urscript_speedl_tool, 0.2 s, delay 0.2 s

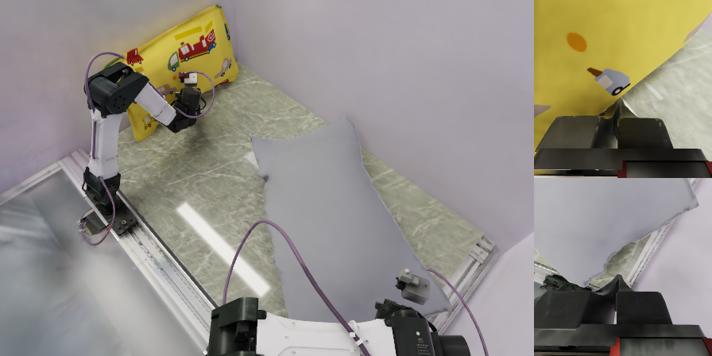R 229 759 130, 18 85 49, 94 1 -35, 0. L -281 921 951, -13 35 93, 99 8 11, 0. Camera 951, 0 83 56, 100 0 0

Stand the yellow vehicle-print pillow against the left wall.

speedl(in_tool([0.000, 0.000, 0.000, 0.00, 0.00, 0.00]), a=5) # right
rq_move(255) # right
speedl(in_tool([0.011, -0.012, 0.020, -0.01, 0.01, 0.00]), a=5) # left
rq_move(255) # left
